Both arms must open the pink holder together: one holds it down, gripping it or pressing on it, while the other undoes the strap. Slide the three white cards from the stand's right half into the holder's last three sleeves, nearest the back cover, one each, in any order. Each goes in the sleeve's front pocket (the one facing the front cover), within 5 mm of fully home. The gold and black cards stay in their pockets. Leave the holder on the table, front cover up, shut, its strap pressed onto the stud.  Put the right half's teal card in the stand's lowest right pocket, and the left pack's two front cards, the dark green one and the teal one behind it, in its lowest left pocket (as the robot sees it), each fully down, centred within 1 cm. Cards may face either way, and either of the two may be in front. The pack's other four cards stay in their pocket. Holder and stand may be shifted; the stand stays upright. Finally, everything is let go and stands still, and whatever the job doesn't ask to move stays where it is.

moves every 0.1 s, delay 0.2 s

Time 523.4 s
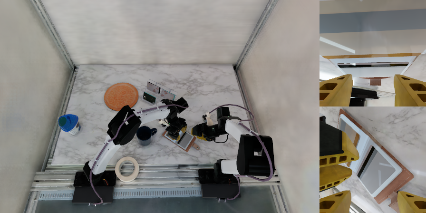C559 R552727343434575509575566495048 L535734345541586470561498579043

R501506492496502500500
R501506492496501500500
R501506492497501500500
R501505493
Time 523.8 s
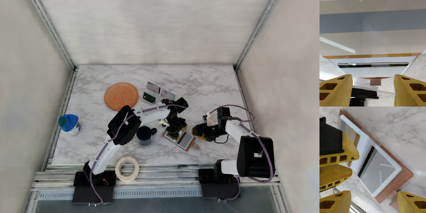C559 R552727343435575509575566493048 L535734345541586470561498579043

R501503495
hold
hold
hold
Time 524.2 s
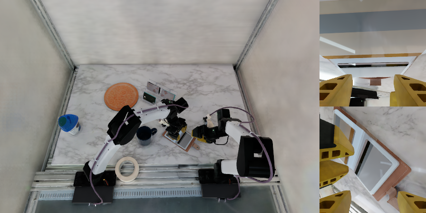C559 R552729341434575508575566492048 L535734345541586470561498579043

hold
L500504500
L501507500500500501500
L501507500
L501509500
L500511500
L500513500
L499515500
